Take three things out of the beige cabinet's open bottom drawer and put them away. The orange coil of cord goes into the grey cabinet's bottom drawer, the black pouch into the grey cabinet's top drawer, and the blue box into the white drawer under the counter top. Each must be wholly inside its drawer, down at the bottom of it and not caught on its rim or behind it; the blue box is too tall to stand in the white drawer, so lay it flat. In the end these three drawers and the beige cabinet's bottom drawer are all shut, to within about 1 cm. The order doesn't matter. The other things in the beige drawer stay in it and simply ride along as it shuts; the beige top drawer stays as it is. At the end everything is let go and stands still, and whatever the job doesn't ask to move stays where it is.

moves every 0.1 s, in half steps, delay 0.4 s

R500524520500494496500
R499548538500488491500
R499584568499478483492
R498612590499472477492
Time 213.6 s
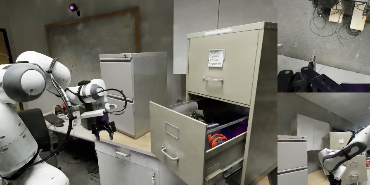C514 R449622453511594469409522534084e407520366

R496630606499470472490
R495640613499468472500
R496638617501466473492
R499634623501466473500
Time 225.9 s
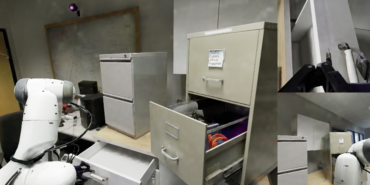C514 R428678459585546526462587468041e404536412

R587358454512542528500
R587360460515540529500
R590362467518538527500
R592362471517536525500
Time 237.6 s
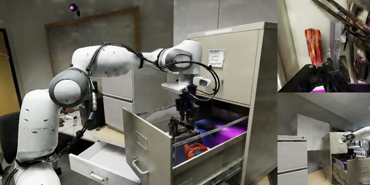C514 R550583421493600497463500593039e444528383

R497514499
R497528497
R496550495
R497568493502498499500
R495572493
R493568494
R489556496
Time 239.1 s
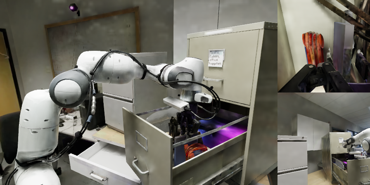C514 R551600419491600496463500593039e444529383

R487502501502498495474
R487504501501498497483
R488504498499498498486
R492504497497498499486
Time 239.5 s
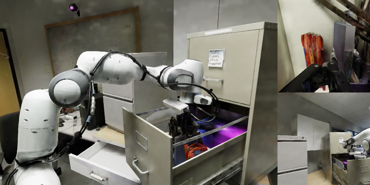C514 R551601420492600497463500593022e443528383

R496504495497500499486
R500506496
R502506495
R503506497
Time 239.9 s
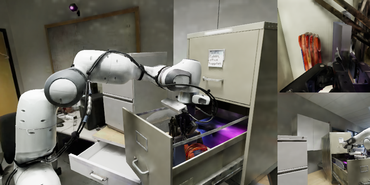C514 R549601420494600499462499592014e441527381

R503506497
R502488495
R504470494
R504444494
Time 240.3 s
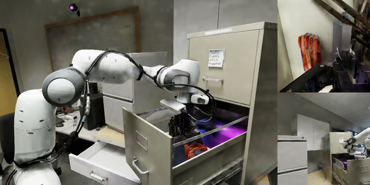C514 R549601420494600498461499592014e440527381

R503416497
R505382496
R507358495
R505342496502502499490
R505336496503500497490
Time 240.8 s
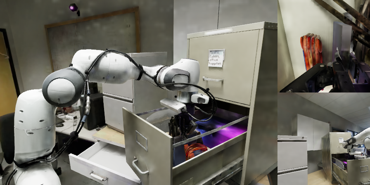C514 R549599419494600497461500592014e440527380

R501332497506500493490
R500332500509500490490
R496350502509500490490
R495368504509498490490
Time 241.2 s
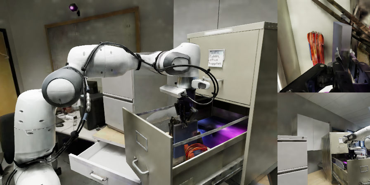C514 R549582418495600497462501593014e440527380

R495410509507498495490
R498446510506498499490
R498472512
R501484513503498503490
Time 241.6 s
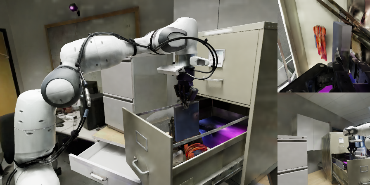C514 R548560416501600500463501593014e441527379

R502488514504498505490
R502486514503496503490
R504484514
R507480510
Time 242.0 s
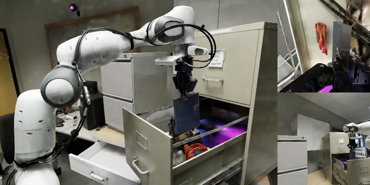C514 R548553416504600500463501593014e441527379

R505478507
R503482501
R500488500
R499496498
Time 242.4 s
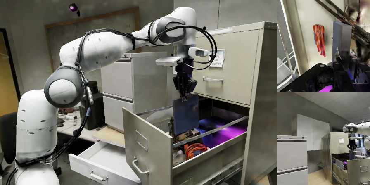C514 R548554417501600501463500593014e443528380

hold
R499504498
R499504498
R499504498
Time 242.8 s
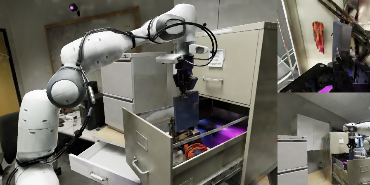C514 R548551418503600502462499592014e444528381

hold
hold
hold
hold
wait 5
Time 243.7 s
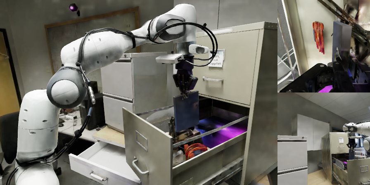C514 R548552418503600502462499592014e444528381

R479478518501498497490
R461458535501494493490
R429426562501490487490
R404402581499488483490
R387394591496486480490
R378398595491486480490
R377420599488486481490
R380440605486484482490
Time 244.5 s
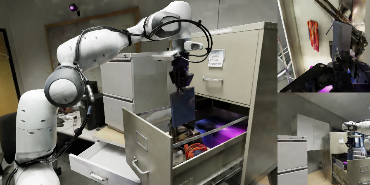C514 R544546423505600504457499590014e441527381

R386472613482482484490
R390494618479480483490
R392516619478480484490
R394530618478480484490
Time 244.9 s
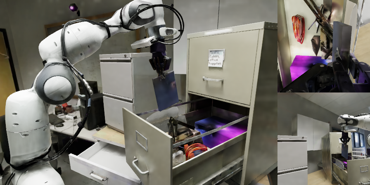C514 R525532439514599504447504585014e432524380

R396546613476480484490
R403558612475482483490
R410578605474486481490
R417594599473488479490
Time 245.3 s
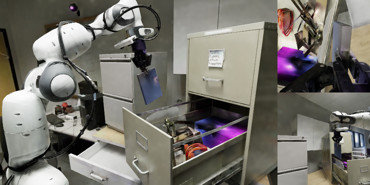C514 R507530459521598499436515576014e427523383

R427614588474492476490
R433628577474496476490
R443642560474502476490
R450650546474504476490
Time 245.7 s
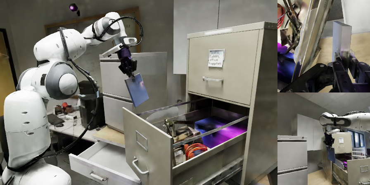C514 R489540476527596489429527564014e423524388

R457654536476506475490
R460656533476508475490
R459658531478508475490
R458658534478508475490
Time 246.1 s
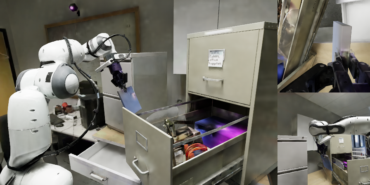C514 R477560487534591477429541557014e420525393

R457658536478506475490
R458656538478506475490
R460658539478506475490
R463658540480504474490
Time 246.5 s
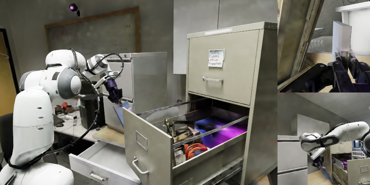C514 R468585491540584463434554552014e419528400

R471660534481504471490
R478662534480502469490
R485664531484500468490
R493666529484498468490
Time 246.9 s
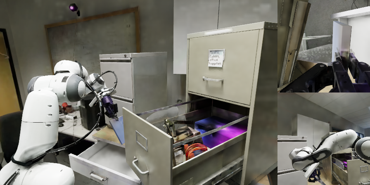C514 R460610494545575451440566545014e418535412

R503666523487496464490
R511666519489496464490
R518668516490494461490
R519668514490492461490
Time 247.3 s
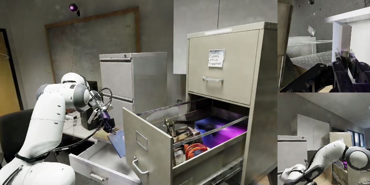C514 R455636495553563443448577537014e416547425

R518658516491492465490
R517646519493492468490
R513614525498494475490
R510584528503496481490
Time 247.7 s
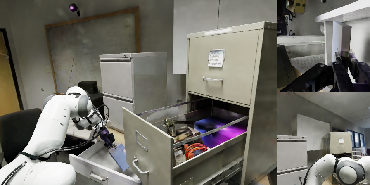C514 R455663494562549439459587528014e414563437

R509560531505496487490
R506546530506498489490
R508528527505496491490
R507516525505496491490
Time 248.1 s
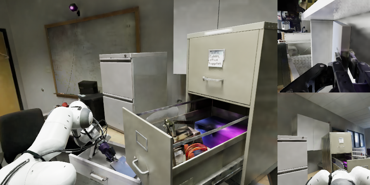C514 R457685492568538438468592521014e411581444

R505508522505496491490
R504504518503496492490
R504504518503498492490
R503504516503498492490
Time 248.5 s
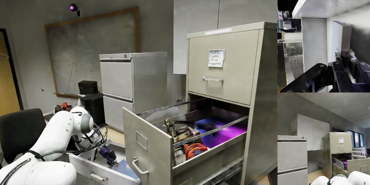C514 R457692493569537438470593522014e410588446

R504502514503498492490
R501500508502498495490
hold
hold
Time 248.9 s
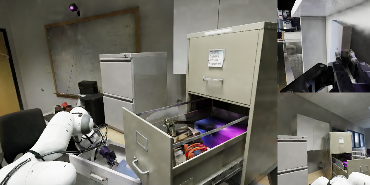C514 R457692494570537438470593522014e410590446

R499496498
R499496498
R500496496
R500496496
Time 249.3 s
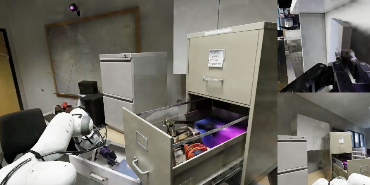C514 R458693496571536440472593523014e410592446

R500496496
R500496496
R500496496
R500498496
R500504496498500501514
R498510496498500501505
R499516498500500500522
R499522498500500500515
R487516510500500500520
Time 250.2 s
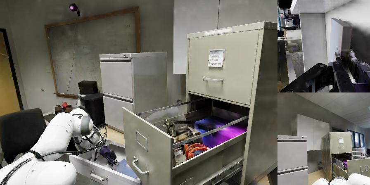C514 R458693496571536440473593523014e409592446

R475508522501500502512
R461490535503500501506
R449476544
R450448539503500503500
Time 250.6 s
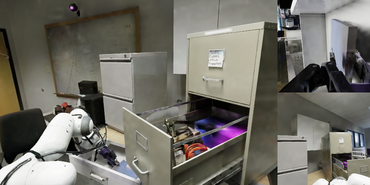C514 R458694495571535439473594523034e409592446

R455424533504500505500
R464404522505498507500
R469388514506498508500
R476392504507498510500
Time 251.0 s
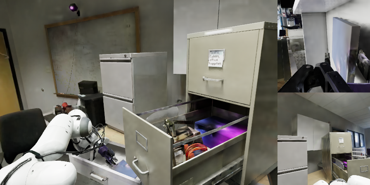C514 R454690499573534440475594524044e407593446

R479404496504498509500
R484440487501498508500
R488472483498498510500
R490498482497498508500
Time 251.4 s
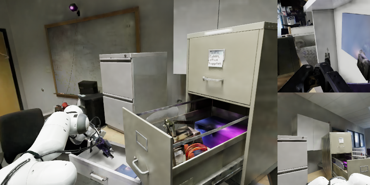C514 R449677505574536443476593527044e404588445

R491508484497498508500
R493512488497498508500
R492510492499498507500
R492506497500500509500
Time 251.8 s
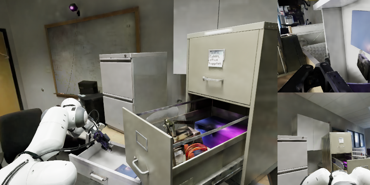C514 R448666505574538444476592530044e404579443

R494504501501500508500
R496502502501500506500
hold
R503504501
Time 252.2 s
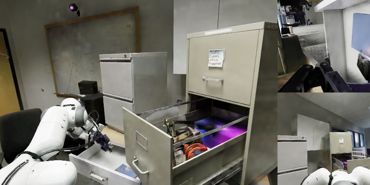C514 R447666503574537443475593528044e404578443

R503506501
R504506500
R503504501
hold
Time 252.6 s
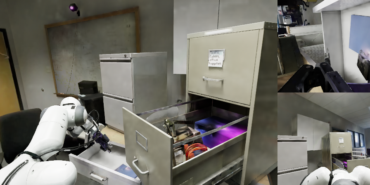C514 R446666504573539444472592528044e404576443

hold
hold
hold
R471500489507492497500
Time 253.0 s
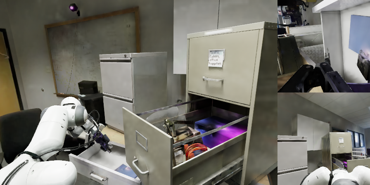C514 R447667503572539443472592528044e404576443

R441498475515486494500
R400492450527476486488
R368478431536468478488
R353468418541460474483
R353460409544456472491
R362466409545454474484
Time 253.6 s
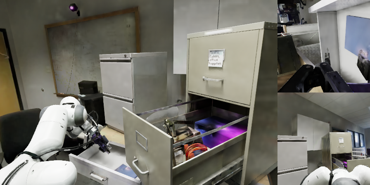C514 R442669503574542447471591530043e403573441

R372472412546452476492
R396504425547446484485
R415534439549440492493
R454576459545436502489
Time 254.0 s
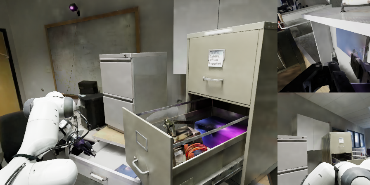C514 R417668493585542467473587541024e392560433

R483604475539434509500
R505624487532432514493
R515634494530432518500
R525596517521452513500
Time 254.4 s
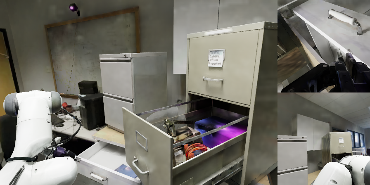C514 R397672482592540500466579552008e383552423

R532554538512472508500
R528518555508488503500
R522500565507494501500
R517498560505496502500
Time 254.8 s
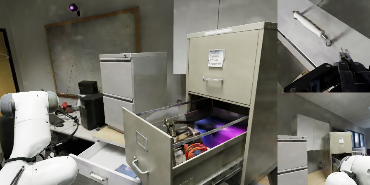C514 R396690479582544536443567548000e380552422

R515500555504494500500
R515502550502494499500
R517504549502494499500
R518506551
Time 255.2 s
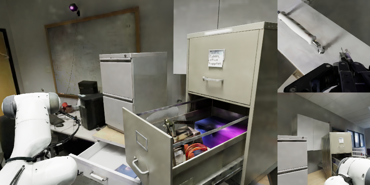C514 R401695483579544543439565546000e381554424

R519508553
R521508558499494498500
R525508561499494498500
R531508576499494498500
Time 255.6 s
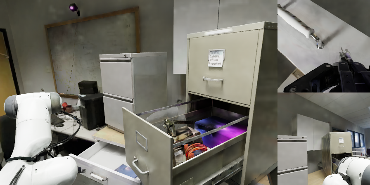C514 R403694488579544543439563548000e382554425

R538508588501494497500
R545508598501494497500
R550508605501494497500
R554508614500494496500
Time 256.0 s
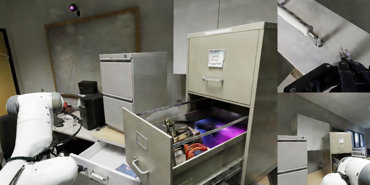C514 R405694491579545543438563547000e384555426

R556508618500494496500
R561508624500494496500
R565508629500494496500
R567508634502494495500
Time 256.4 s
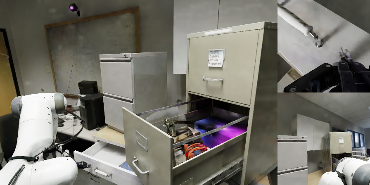C514 R409694499578545543438563547000e386556428

R568508636502492495500
R567508634502492495500
R566508631502492495500
R562508622502494495500
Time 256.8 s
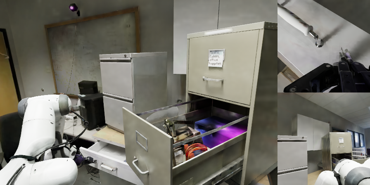C514 R417694513578546542438563547000e391560432

R558508614502494495500
R553508606501494493500
R549508598501492493500
R544508590501492493500
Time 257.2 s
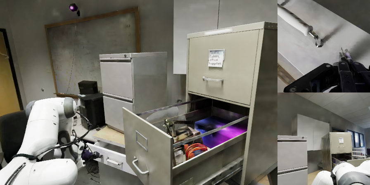C514 R424694525578546543438562547000e394564436

R540508583502492495500
R534506573502494495500
R531506565500494496500
R525506557499494494500
